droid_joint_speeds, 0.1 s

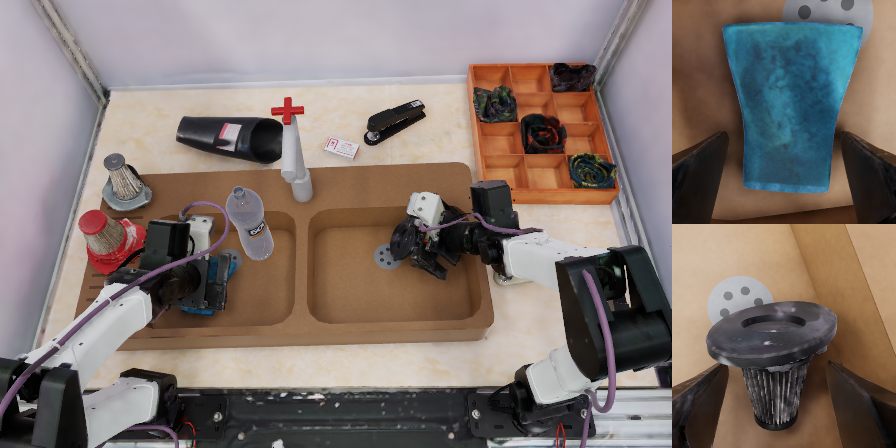R joints 13 87 34 5 -40 -48, 304 -144 47, 35 75 -56, 93 -32 15, 74. L joints -10 64 26 -22 -1 0, 223 268 28, 49 -7 -87, -16 -99 -1, 83. Camera -167 -31 964, 49 4 -87, 0 -100 -5

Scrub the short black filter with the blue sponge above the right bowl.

[0.00, 0.00, 0.00, 0.00, 0.00, 0.00, 0.14, 0.01, 0.00, 0.00, 0.00, 0.01, 0.00, 0.04]
